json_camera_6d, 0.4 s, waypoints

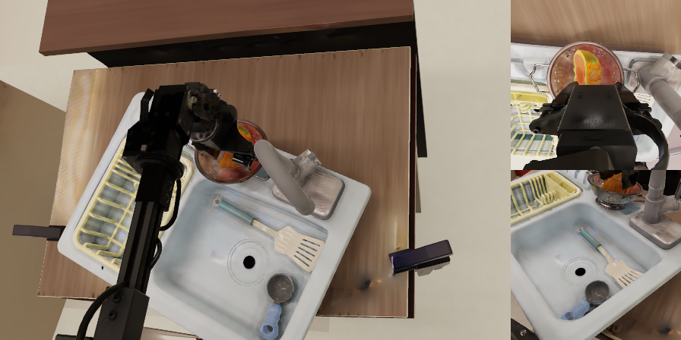R -31 -20 709, 31 31 90, 87 30 -40, 40. Camera 779, -31 -24 -92
{"arm": {"position": [-0.031, -0.020, 0.709], "rotation": [0.387, -0.905, 0.175, 0.869, 0.295, -0.396], "gripper": 0.040}}

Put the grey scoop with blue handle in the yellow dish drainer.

{"arm": {"position": [-0.039, 0.030, 0.670], "rotation": [0.367, -0.913, 0.177, 0.832, 0.237, -0.501], "gripper": 0.030}}
